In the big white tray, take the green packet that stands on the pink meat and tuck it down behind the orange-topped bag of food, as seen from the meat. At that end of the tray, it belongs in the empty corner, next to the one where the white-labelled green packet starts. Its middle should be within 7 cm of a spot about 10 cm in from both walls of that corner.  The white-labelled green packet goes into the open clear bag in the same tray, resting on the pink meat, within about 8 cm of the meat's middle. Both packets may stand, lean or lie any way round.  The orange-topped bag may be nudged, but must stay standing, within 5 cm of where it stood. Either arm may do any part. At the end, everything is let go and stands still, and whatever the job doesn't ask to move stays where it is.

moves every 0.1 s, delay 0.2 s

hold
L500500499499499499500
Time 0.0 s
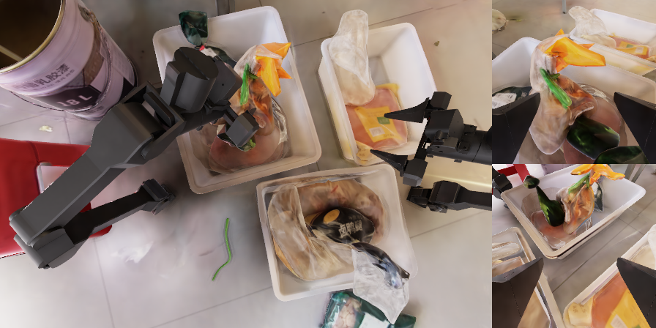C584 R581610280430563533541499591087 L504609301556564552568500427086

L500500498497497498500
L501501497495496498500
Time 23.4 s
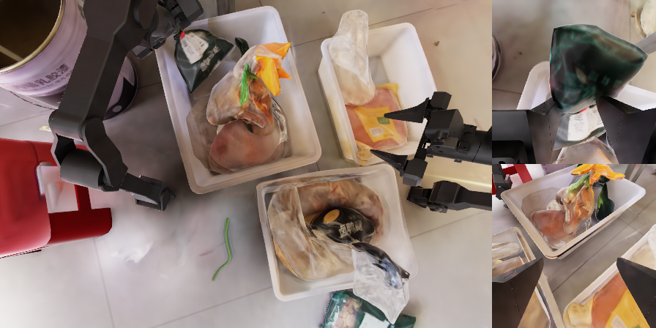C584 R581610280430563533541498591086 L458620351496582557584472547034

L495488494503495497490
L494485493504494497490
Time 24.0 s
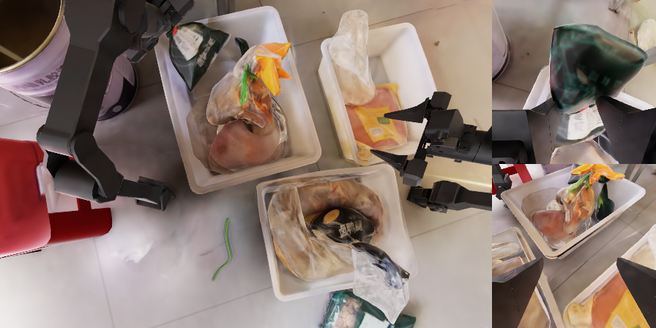C584 R581610280430563533541498591086 L456614348493580560578467553034

L500498500
L500498500
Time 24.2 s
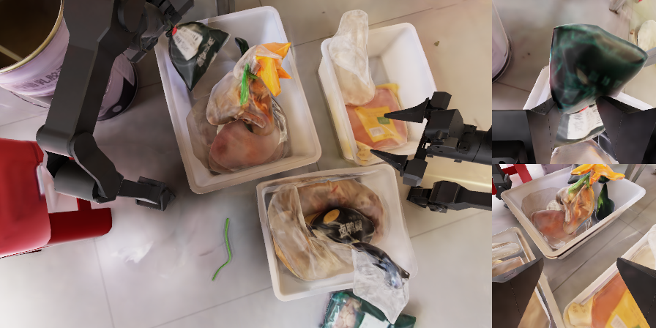C584 R581610280430563533541498591086 L456614347493580560578467553034

L500498500
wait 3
L502492492501502500490
L507476471503506501490
L511458445507510502490
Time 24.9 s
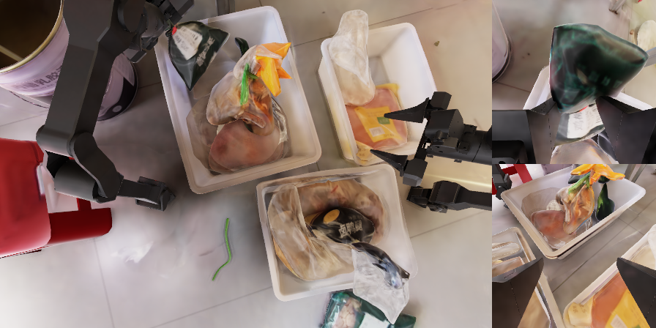C584 R581610280430563533541498591086 L456613347493579560578467553034

L510450425508513502490
L503456419508513502490
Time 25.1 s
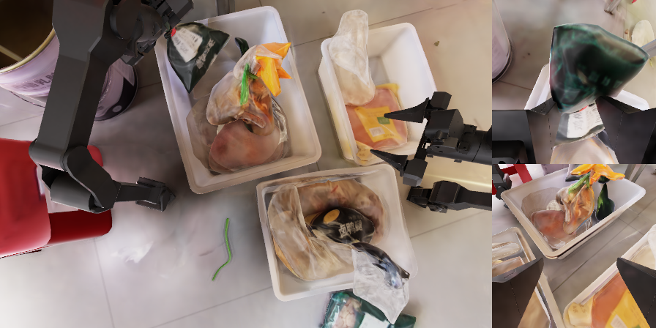C584 R581610280430563533541498591086 L458608340496578563580465548034

L497468429507512502490
L496484453505508501490
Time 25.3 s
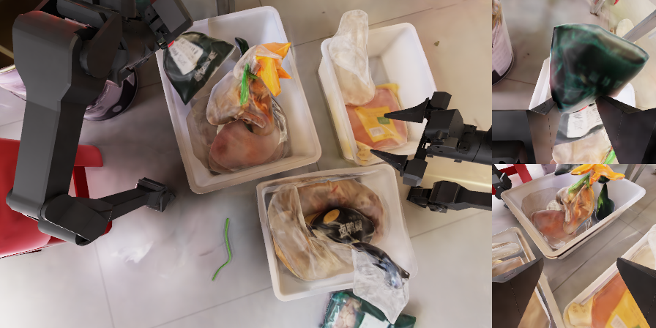C584 R581610280430563533541498591086 L460595320503573569586463536034

L498494480502503501490
L500500497
